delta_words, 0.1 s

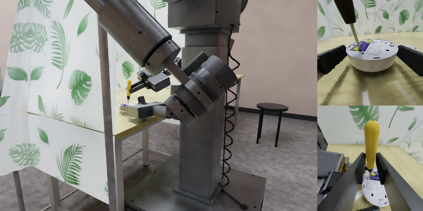R -128 158 951, -82 37 -43, -54 -26 80, 19. L -130 245 976, -67 9 74, 74 3 67, 93. Camera 278, 0 24 97, 100 0 0

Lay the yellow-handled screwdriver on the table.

R right 1 down 1 near 2 tipaway 2 tipleft 1 close 14 L close 14
